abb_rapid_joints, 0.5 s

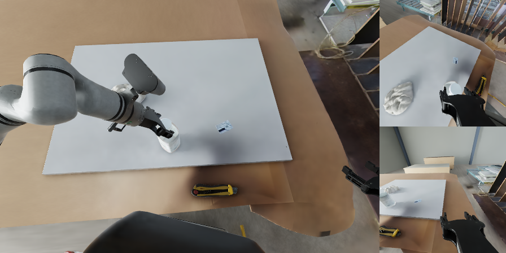R joints -9 95 -38 -95 -96 -92 128, 335 -418 202, 76 33 -56, 38 -92 -2, 63. L joints -47 -71 102 115 104 91 -204, 352 133 208, 31 -28 -91, -66 -75 1, 63. Camera 132 7 721, 41 9 -91, 21 -98 0
T_ROB_R: MoveAbsJ [-8.5,95.1,-37.6,-94.9,-96.3,-91.6,128.3], vmax, fine, tool0;
T_ROB_R: g_MoveTo 62.8;
T_ROB_L: MoveAbsJ [-47.2,-71.3,101.5,115.2,104.2,90.8,-204.2], vmax, fine, tool0;
T_ROB_L: g_MoveTo 62.8;

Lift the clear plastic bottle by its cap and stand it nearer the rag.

T_ROB_L: MoveAbsJ [-46.9,-72.1,102.5,114.8,105.5,90.0,-203.3], vmax, fine, tool0;
